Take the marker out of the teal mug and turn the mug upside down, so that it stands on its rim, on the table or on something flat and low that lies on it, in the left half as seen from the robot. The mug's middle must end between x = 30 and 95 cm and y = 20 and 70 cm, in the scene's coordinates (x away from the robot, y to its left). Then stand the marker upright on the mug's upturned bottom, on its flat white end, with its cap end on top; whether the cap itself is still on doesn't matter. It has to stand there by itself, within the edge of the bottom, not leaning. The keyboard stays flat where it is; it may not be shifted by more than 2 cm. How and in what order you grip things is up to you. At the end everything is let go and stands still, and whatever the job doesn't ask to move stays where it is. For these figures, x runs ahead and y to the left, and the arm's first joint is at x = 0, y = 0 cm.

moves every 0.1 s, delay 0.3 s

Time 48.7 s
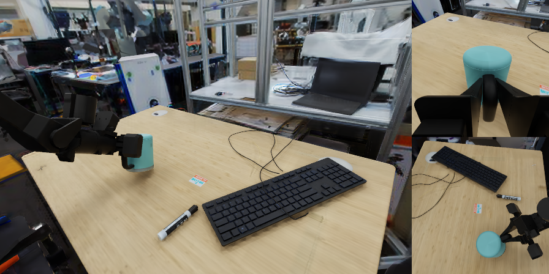C528 R436572389524556579596500471015

R500504506507499498490
R499503506507499498490
R500502504505500498490
R501503503504500498490
R501502504504500499490
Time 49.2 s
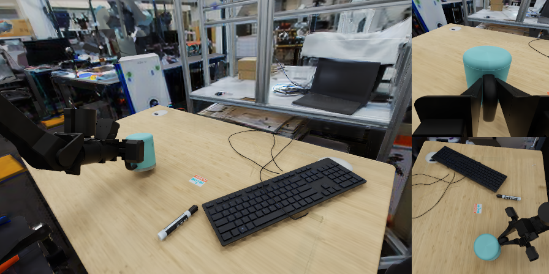C528 R436575391525546585596500472015

R500503504504500499490
R500502504504500499490
R500501504505500498490
R500501503504500499490
R500502503504500499490
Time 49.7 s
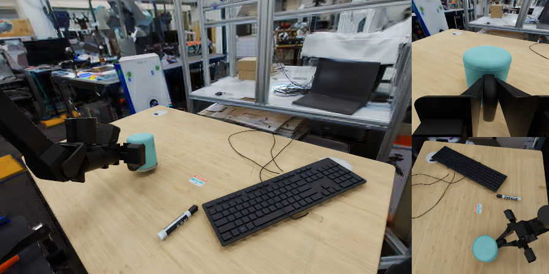C528 R436577393525539589596500473015

R500502503504500499490
R501501504504500498490
R500501504504500499490
R500502503504499499490
R500502503504499499490
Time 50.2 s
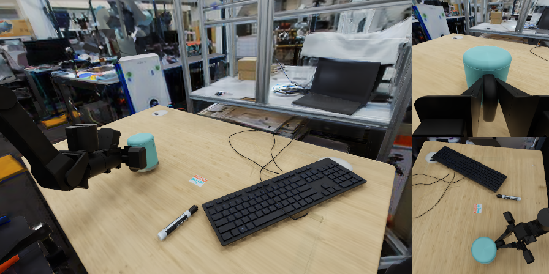C528 R436579394525533591596500473015

R500501503504500499490
R499500502
hold
hold
R500498501
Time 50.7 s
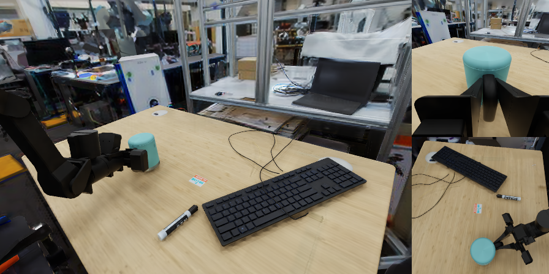C528 R436581395525528593596500473015

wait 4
R501501500
R500503500
R500505500
R500505500
R500505500
R500504500
R499505500
